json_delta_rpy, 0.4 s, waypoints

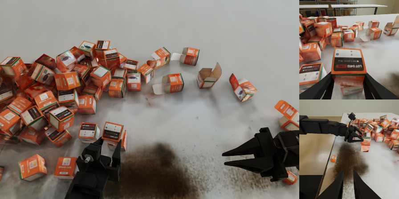R 462 -108 167, -1 96 -27, 100 1 0, 16. L 540 169 80, 93 -25 -25, -26 -97 1, 47. Camera 361 88 579, 53 -5 -84, -4 -100 4

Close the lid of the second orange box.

{"right": {"position": {"x": -0.2, "y": 0.4, "z": 0.2}, "rotation": {"roll": 0.5, "pitch": -0.1, "yaw": -0.3}, "grip": 0.68}, "left": {"grip": 0.64}}
